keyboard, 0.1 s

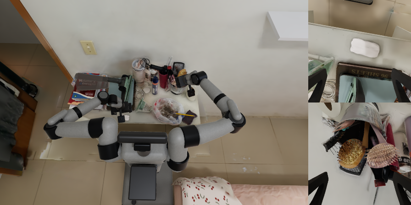R 214 954 678, -5 82 57, -95 13 -27, 90. L -199 1093 497, 3 100 0, -99 3 -15, 89. Camera 1235, 1 88 47, 100 -1 0

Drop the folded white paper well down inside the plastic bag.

R> x1 L> d3 f7 w3 q5 x1
